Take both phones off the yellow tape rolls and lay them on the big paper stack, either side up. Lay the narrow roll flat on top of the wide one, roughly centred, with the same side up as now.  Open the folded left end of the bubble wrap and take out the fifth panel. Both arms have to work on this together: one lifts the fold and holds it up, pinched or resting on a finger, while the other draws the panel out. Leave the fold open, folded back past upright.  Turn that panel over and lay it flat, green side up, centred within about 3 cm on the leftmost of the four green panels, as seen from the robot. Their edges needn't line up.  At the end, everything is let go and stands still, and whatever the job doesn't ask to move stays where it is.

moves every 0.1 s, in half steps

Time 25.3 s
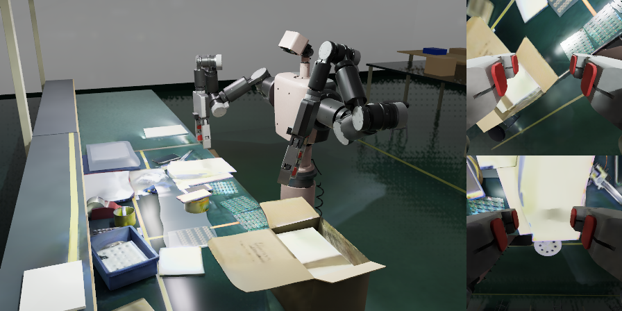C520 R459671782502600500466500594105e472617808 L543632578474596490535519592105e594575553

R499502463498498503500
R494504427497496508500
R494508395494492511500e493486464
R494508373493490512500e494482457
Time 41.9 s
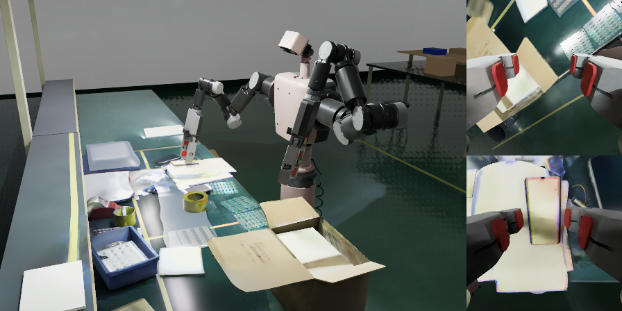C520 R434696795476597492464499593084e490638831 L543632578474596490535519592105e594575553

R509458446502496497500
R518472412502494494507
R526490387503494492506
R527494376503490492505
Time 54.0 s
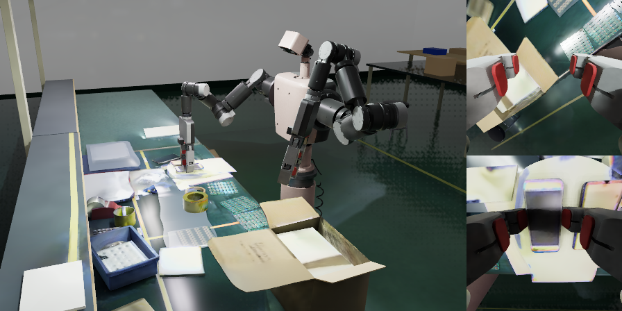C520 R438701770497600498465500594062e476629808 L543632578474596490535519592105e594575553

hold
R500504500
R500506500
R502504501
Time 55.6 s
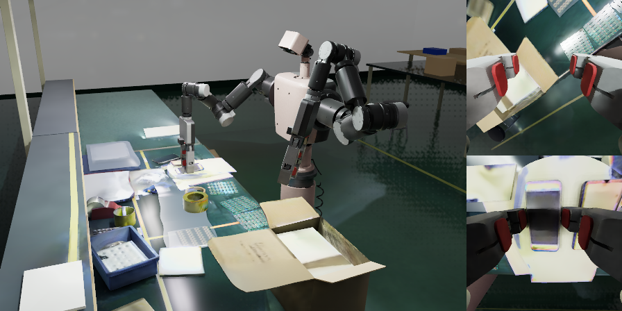C520 R439700770497600499465500594074e476629807 L543632578474596490535519592105e594575553

R501460496
R507458465498504506500
R514460434497508510500
R522474402496512515511
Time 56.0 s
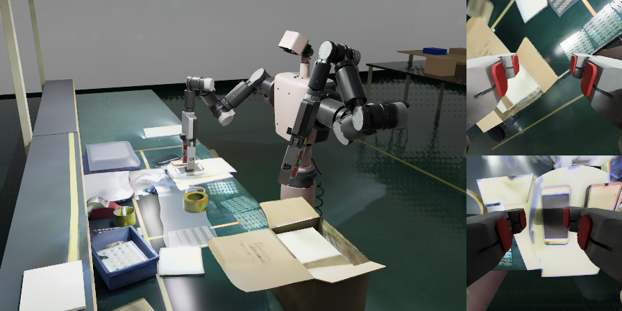C520 R441692760492600498470499595081e475628800 L543632578474596490535519592105e594575553

R527488379495514519512
R531494374495512519510
R534494374496512518507
R533492375495514519509
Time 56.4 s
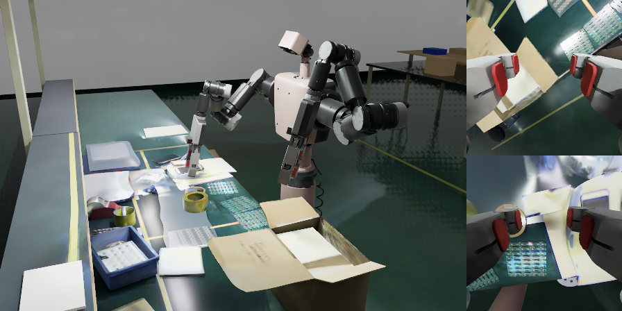C520 R447690734477597497482499598096e480630781 L543632578474596490535519592105e594575553

R533492375495514519507
R528494394496510515506
R520494417498508512500
R512496456499504507500
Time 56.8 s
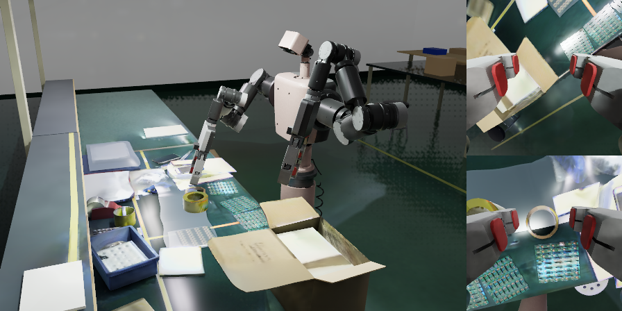C520 R452690715467594497490499600105e486628766 L543632578474596490535519592105e594575553

R505500491e512506489
Re507506495
hold
hold
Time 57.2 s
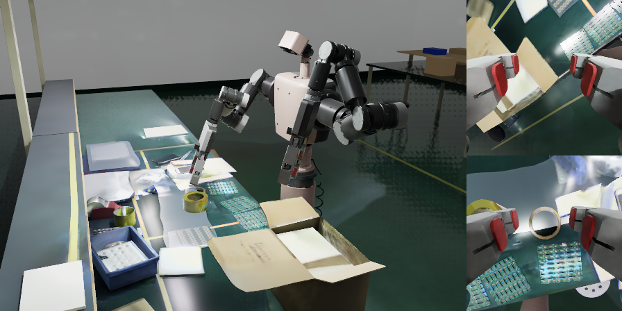C520 R452689713466594497490500600105e488628764 L543632578474596490535519592105e594575553

hold
R500524503
R503546502
R505554504
R502554504
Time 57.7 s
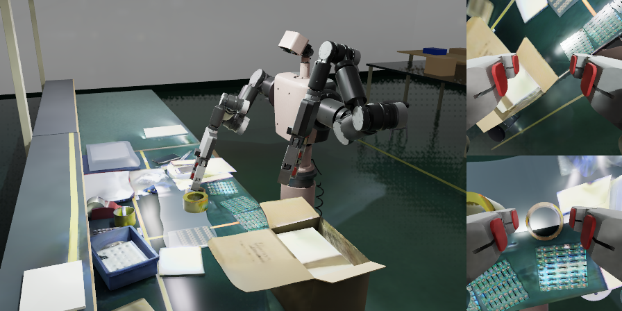C520 R452698713466594496490500599105e489634767 L543632578474596490535519592105e594575553

R500544503e526536500
R500532503e529532495
R506526499
R502520501
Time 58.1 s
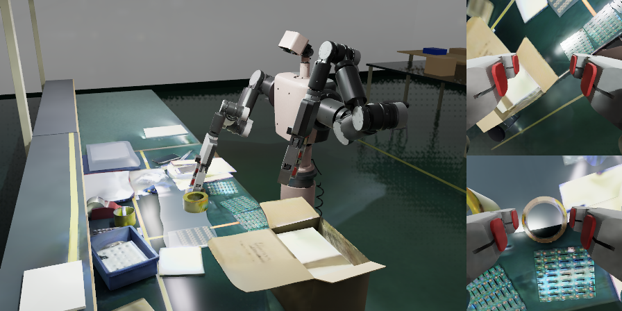C520 R452705713466594496490500600105e493639768 L543632578474596490535519592105e594575553

R500510500500502500490
R499502502500502500490e511506493
Re509504495
hold
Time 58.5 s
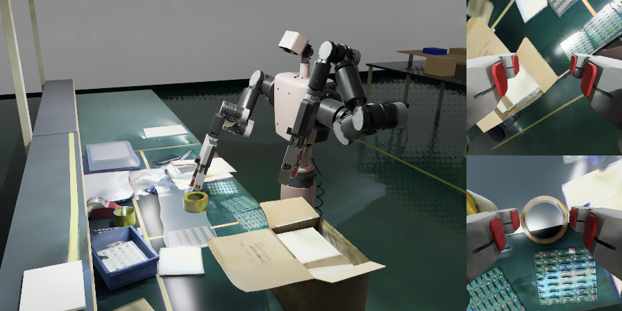C520 R452706713465594497491500600097e494640767 L543632578474596490535519592105e594575553

hold
hold
R500500500501500498494
R500500500500500500494
R500500500500500500509
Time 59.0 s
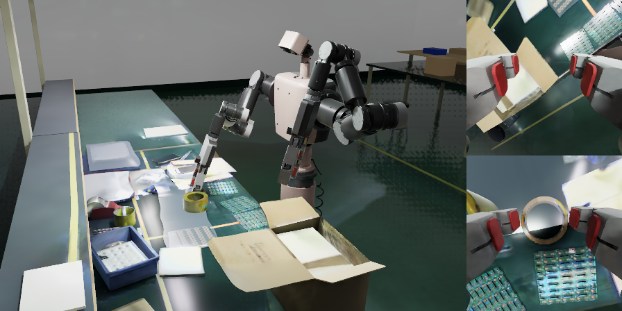C520 R452706713466594497491500600090e494640767 L543632578474596490535519592105e594575553

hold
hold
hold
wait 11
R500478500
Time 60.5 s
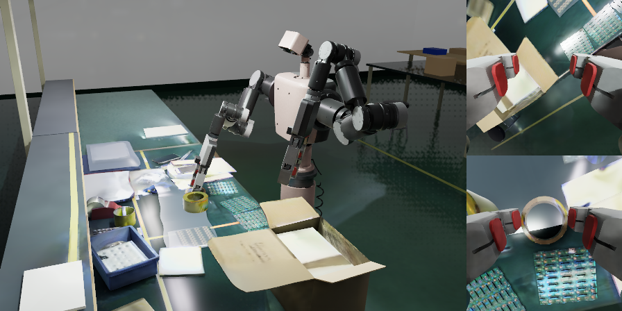C520 R452706713466594497491500600090e494640767 L543632578474596490535519592105e594575553

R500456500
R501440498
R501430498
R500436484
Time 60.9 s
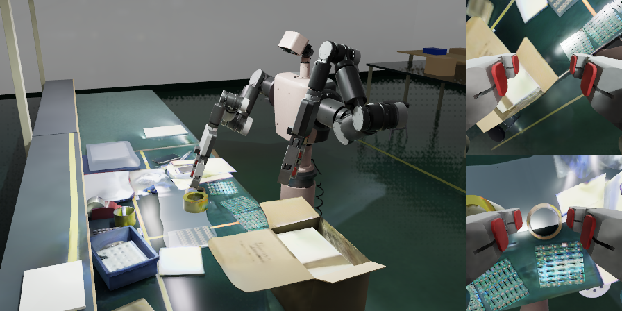C520 R452693713466594498491499600089e493633762 L543632578474596490535519592105e594575553

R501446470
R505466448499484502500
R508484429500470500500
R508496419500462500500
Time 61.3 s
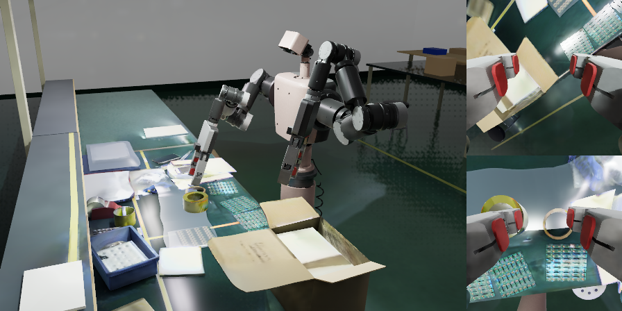C520 R453687703467594494480500598089e492626757 L543632578474596490535519592105e594575553

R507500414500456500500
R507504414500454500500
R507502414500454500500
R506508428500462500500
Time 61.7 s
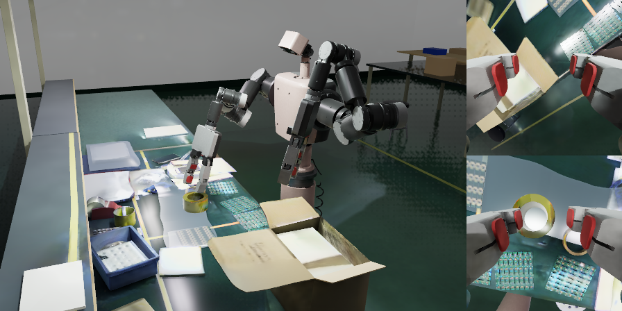C520 R455688682472594481444500583089e492619754 L543632578474596490535519592105e594575553

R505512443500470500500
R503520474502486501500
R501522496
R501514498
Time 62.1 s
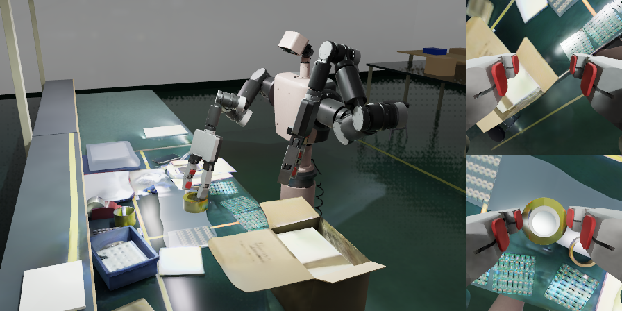C520 R456691676474594478436500576089e493617753 L543632578474596490535519592105e594575553

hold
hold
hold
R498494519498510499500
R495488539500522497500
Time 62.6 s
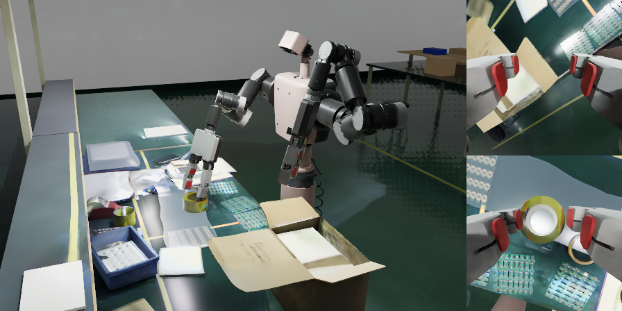C520 R455691679473594480440500580089e492619754 L543632578474596490535519592105e594575553

R492490565501538498510
R490492584501552498510
R491498592500556497508
R491502598501558498505
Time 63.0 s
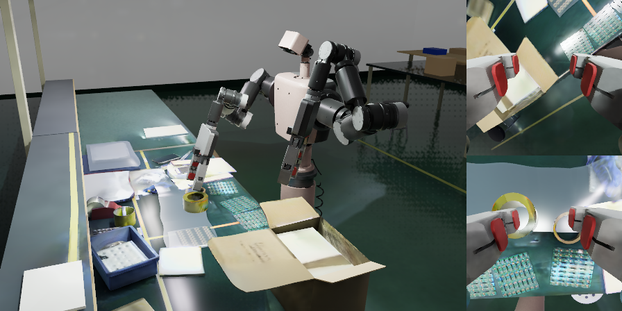C520 R453689698468595492476500597102e492623756 L543632578474596490535519592105e594575553

R492506581501548498500
R493506563500538497500e492514517
R495510545498528499500e490510515
R494512536500520500500
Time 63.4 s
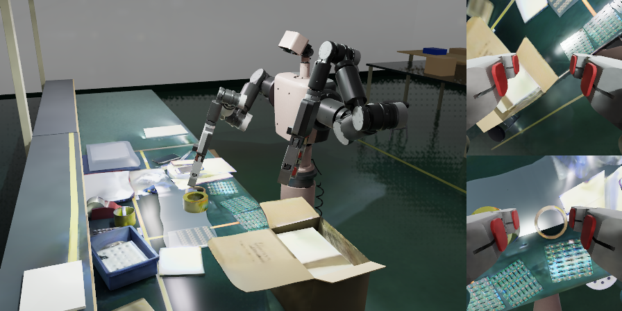C520 R451690710468595500502500600103e492626758 L543632578474596490535519592105e594575553

R498510529500516500500
R498508522500512500500
R500504510
hold
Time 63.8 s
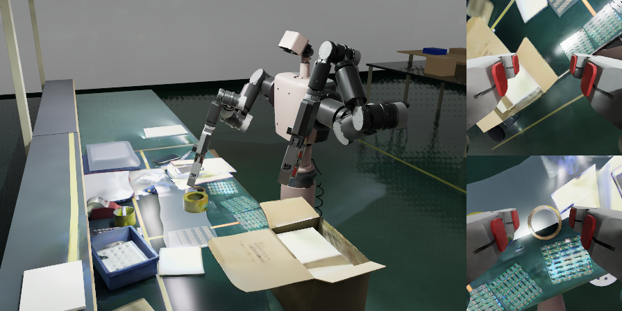C520 R451692714468595503510500599103e492628760 L543632578474596490535519592105e594575553

hold
hold
R499518502500512500500
R500534503501522498500
R502540504503518500500
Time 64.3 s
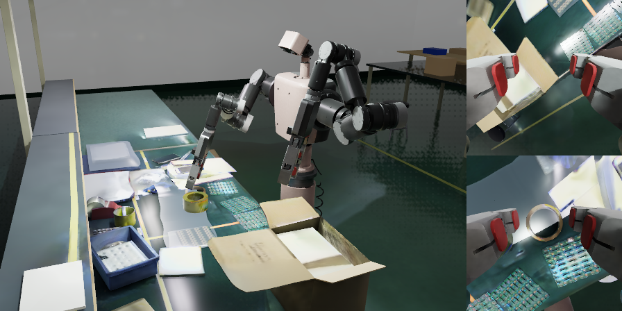C520 R451697715469595507521500598103e493629759 L543632578474596490535519592106e594575553

R500542503502512501500
R502538501
R502530501
R502522501
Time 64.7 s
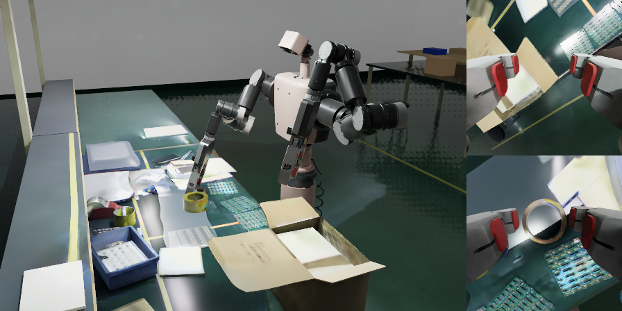C520 R452704715469595508525500597103e495632759 L543632578474596490535519592106e594575553

R502518501
R500510500
hold
hold
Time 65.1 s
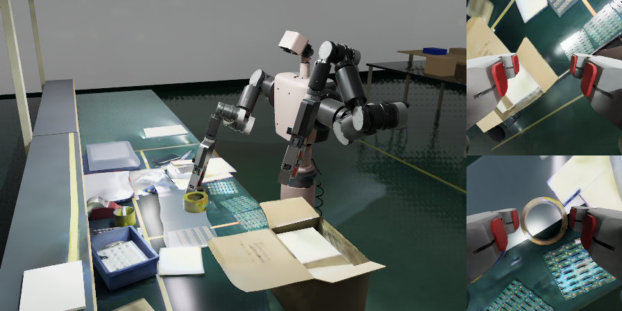C520 R452706715469595508525499597103e495633760 L543632578474596490535519592106e594575553

hold
R500502500
R500504500
hold
R500504500
R500506500
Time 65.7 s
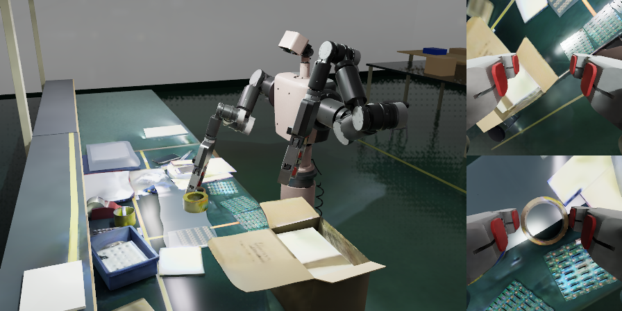C520 R451706715469595508524500597102e495633760 L543632578474596490535519592106e594575553

R500500500
R500500500
R500500500
R502498501
R503498500
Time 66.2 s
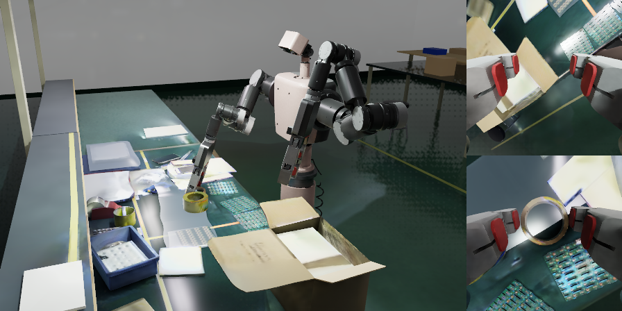C520 R452706715469595508524500597103e495633760 L543632578474596490535519592106e594575553

hold
hold
R500500500500500500492
R499500502498502499492
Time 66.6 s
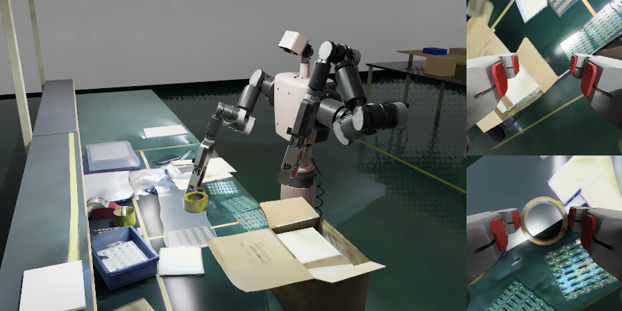C520 R451706715469595508525500597097e495633760 L543632578474596490535519592106e594575553

R499500502498500499496
R500500500500500500493
R500500500500500500505
hold
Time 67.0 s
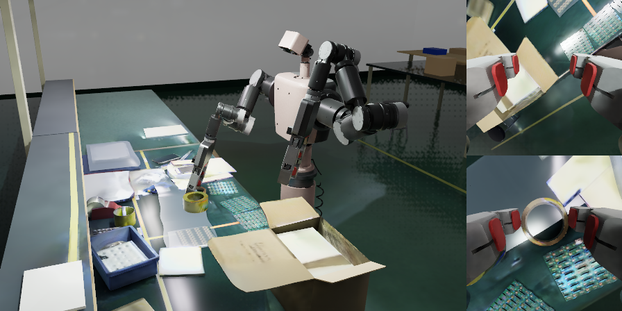C520 R451706715469595508525500597090e495633760 L543632578474596490535519592106e594575553

hold
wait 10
R500490500
R500480500
R500476500
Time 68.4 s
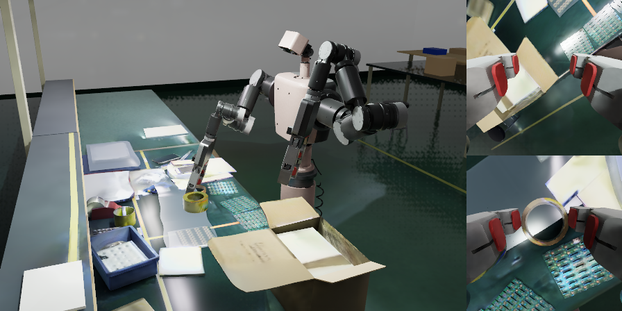C520 R451705716469595508525500597089e495633760 L543632578474596490535519592106e594575553

R500476497
R500488497
hold
hold
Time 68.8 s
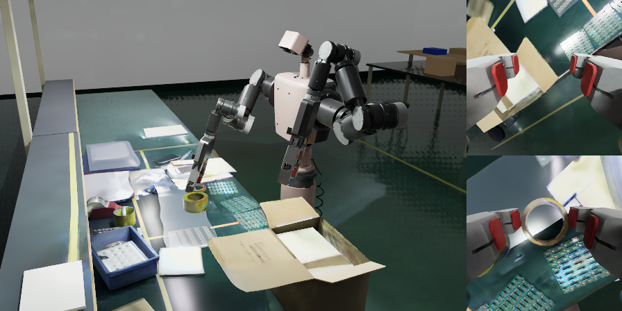C520 R451701715469595508525500597089e494631759 L543632578474596490535519592106e594575553

hold
R500482500
R500464500
R499452494
R501446493499496502500
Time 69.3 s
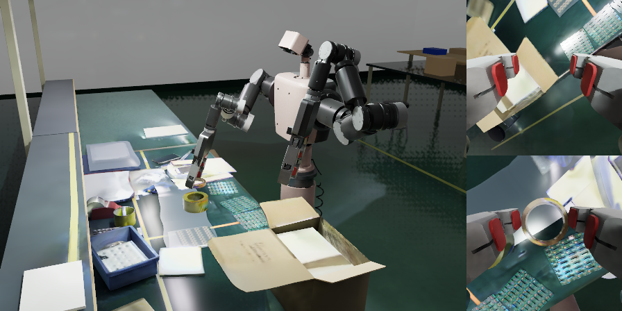C520 R452694715469595508525500597089e493627757 L543632578474596490535519592106e594575553

R502456471499480502500
R505468453500468500500e487464494
R504484437500454500500e484470500
R504496427500442500500
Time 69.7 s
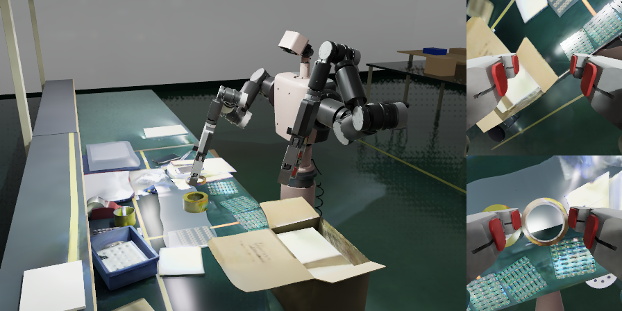C520 R453688703469595498495500600089e491621756 L543632578474596490535519592106e594575553

R506500425502440501500
R507502424502438501500
R507502421500438500500
R505502423500438500500
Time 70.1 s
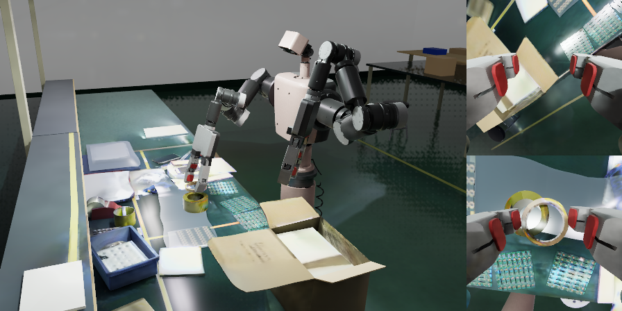C520 R455689688472595486453500588089e490617756 L543632578474596490535519592106e594575553

R505506433500444500500
R503508438500452500500
R502514466500474500500
R500518490500492500500
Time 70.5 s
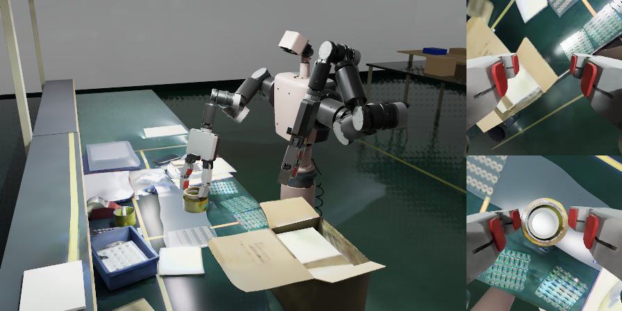C520 R455690675478595477426500567089e489612754 L543632578474596490535519592106e594575553

R498510499
hold
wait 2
R503502500
R503504500
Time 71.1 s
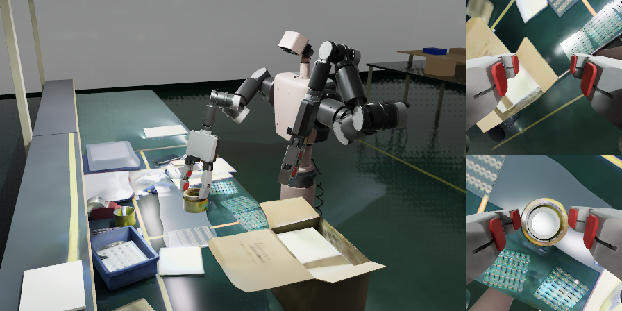C520 R455692675479595477425500566089e490613754 L543632578474596490535519592106e594575553

R502504497
hold
R502502501
R502504501
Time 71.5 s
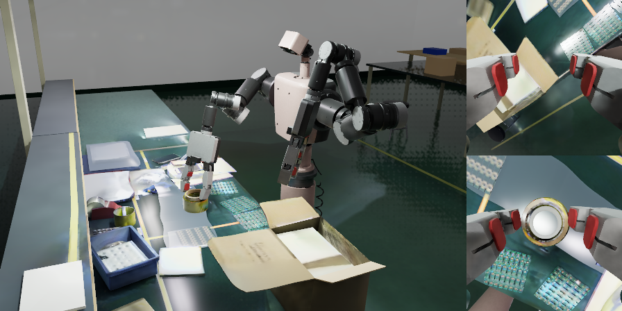C520 R456692675479595477425500566089e490613754 L543632578474596490535519592106e594575553

hold
R500504500e508512496
R500504500e508512496
R500500500
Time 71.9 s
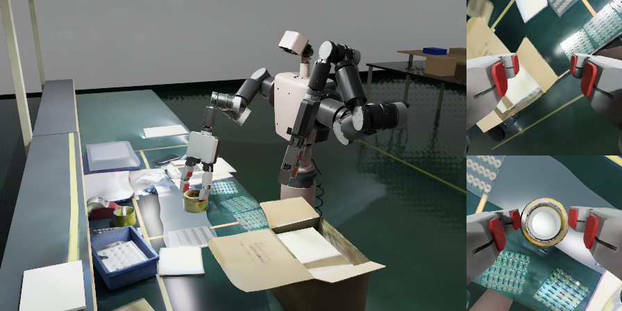C520 R455693675478595477425499566089e491615754 L543632578474596490535519592106e594575553

R500500500
hold
R500498500
hold
R500498500500500500506 L475510519
R500498500500500500506 L450522534
R500498500500500500511 L427534550
